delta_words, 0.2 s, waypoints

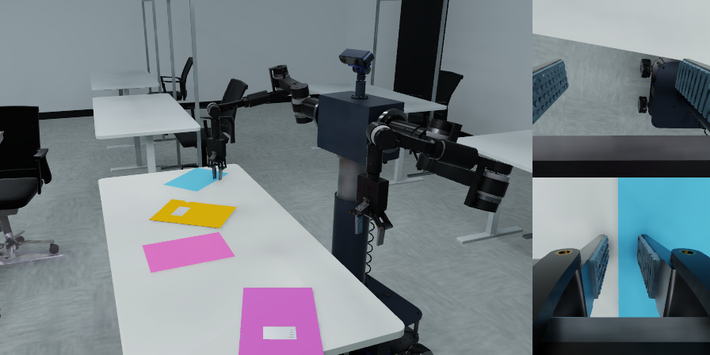R -257 842 2322, 0 100 1, -89 0 45, 26. L 322 687 1316, 1 100 -2, -52 2 86, 84. Base. Head 0 36. Camera 860, 0 34 94, 100 0 0

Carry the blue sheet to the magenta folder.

R down 1 tipnear 1 cw 1 open 1 L right 0 B500500500
